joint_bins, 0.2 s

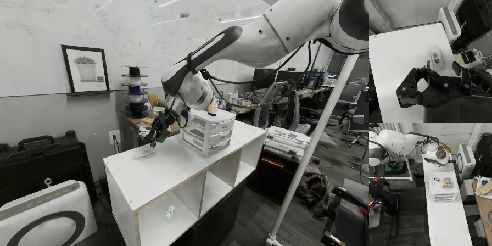R joints 12 58 5 -75 38 148 89, 779 266 366, 25 48 -84, 95 -30 11, 67. Camera 267 523 687, 70 -60 -38, -63 -77 6

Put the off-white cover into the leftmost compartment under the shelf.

128 128 128 128 128 127 128 194
